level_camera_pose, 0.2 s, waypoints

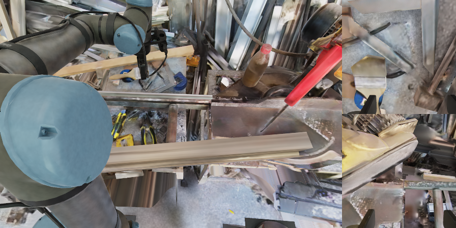R 698 339 259, 2 88 47, 100 0 -5, 87. L -149 621 538, -13 99 -3, 23 0 -97, 87. Camera 752, -4 88 47, 100 4 0
R674585315502588547600500495087 L463655384487599497523500403087

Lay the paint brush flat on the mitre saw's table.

L461656386486599497524500403087
